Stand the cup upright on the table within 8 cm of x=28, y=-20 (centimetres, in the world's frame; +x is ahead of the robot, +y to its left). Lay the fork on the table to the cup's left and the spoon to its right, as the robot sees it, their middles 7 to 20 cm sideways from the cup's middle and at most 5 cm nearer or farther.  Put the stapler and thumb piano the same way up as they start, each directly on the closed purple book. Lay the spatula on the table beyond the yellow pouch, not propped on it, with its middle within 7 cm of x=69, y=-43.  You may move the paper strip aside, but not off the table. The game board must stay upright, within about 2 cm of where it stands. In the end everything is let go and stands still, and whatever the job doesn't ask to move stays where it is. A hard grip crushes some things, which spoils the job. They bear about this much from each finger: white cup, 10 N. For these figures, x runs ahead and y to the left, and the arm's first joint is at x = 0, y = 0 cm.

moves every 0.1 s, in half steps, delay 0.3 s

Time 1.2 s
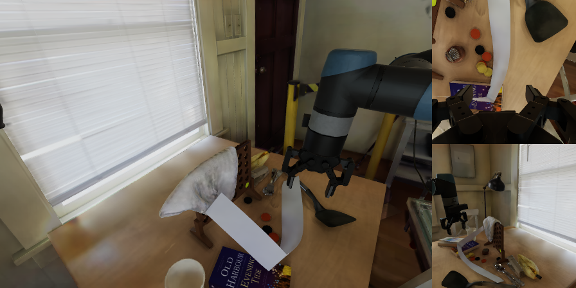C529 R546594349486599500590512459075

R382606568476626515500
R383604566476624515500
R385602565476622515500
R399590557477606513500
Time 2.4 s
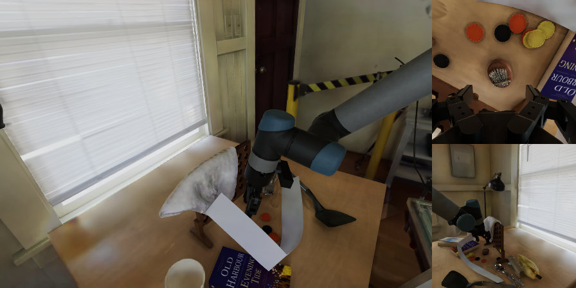C529 R513624369473596504488500401075

hold
hold
hold
R491528501
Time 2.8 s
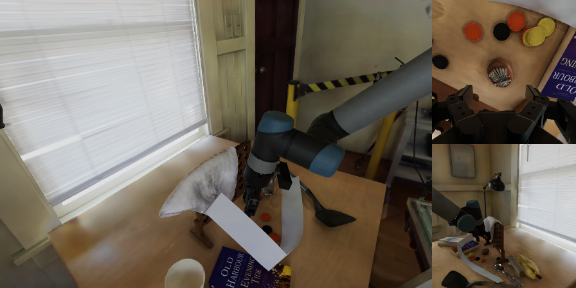C529 R512625369473596504486500401075

R482558502
R473588506
R464612507
R466606506
R471594505
R480564504
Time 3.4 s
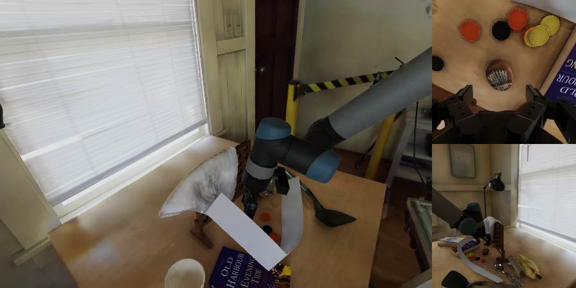C529 R510630369473596504487500401075

R487540502
R493520502500500500460
R495508503500500500460
R497502501500500500460
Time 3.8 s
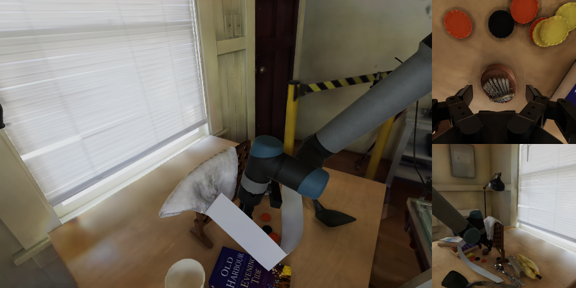C529 R507642369473596504487500401075

R497498501
R499494502500500500460
R500492500500500500460
R507472498500500500460
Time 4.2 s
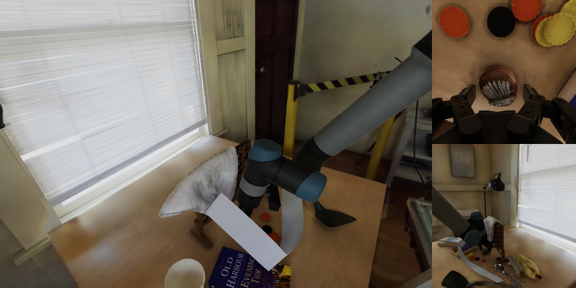C529 R506644369473596504487500401060

R515450499500500500460
R522424497
R528404497
R526420498
